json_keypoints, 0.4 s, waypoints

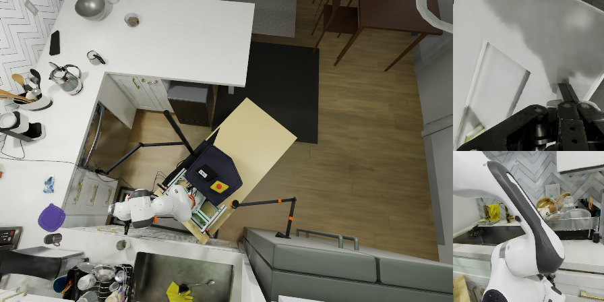R 464 -197 -72, 77 34 -54, 25 63 74, 0. Camera -145 292 1781, -21 -19 -96, -68 74 0
{"arm": {"points": [372.0, -237.1, -6.5, 461.7, -202.8, -79.1, 466.7, -190.3, -64.3]}}

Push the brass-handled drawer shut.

{"arm": {"points": [395.8, -225.6, -19.7, 482.8, -188.3, -94.2, 488.2, -176.2, -79.1]}}
